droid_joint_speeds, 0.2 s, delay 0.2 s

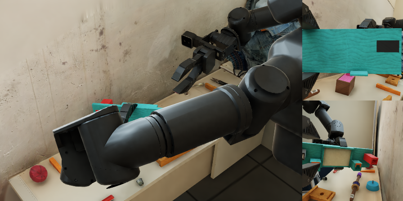R joints -73 -47 92 -91 -145 43 17, 384 67 200, -14 97 -18, 6 -17 -98, 51. L joints 66 100 25 -98 -29 -31 43, 397 227 147, 54 -84 -8, -16 0 -99, 82. Camera -318 775 904, 60 -51 -61, -65 -76 0

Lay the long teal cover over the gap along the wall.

[0.19, 0.09, -0.02, -0.08, -0.20, -0.33, 0.01, 0.54, -0.07, 0.01, -0.09, -0.01, 0.01, 0.01, 0.01, 0.42]
